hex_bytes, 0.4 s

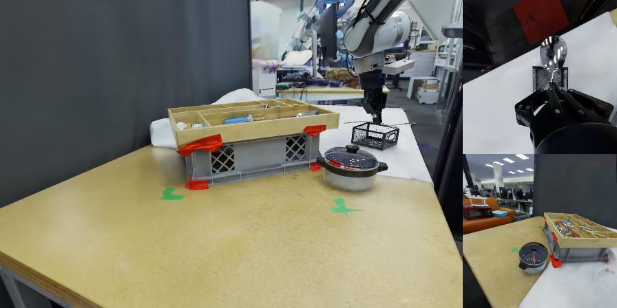R 487 229 894, 22 97 -12, -78 10 -62, 7. Camera 315, -1 35 94, 100 4 0

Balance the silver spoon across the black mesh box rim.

7FA8037FC800800800FED
